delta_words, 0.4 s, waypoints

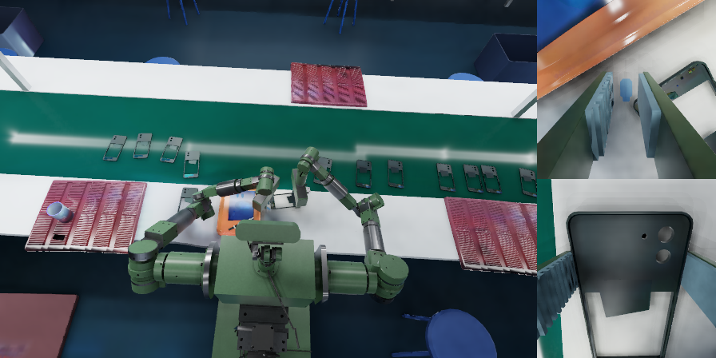R 162 1234 604, 0 100 0, 12 0 -99, 74. L 17 1209 562, 0 100 0, 52 0 86, 18. Camera 1247, 2 87 50, 100 -2 0

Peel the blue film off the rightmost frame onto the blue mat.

R right 0 close 16 L right 1 down 3 ccw 1 open 1
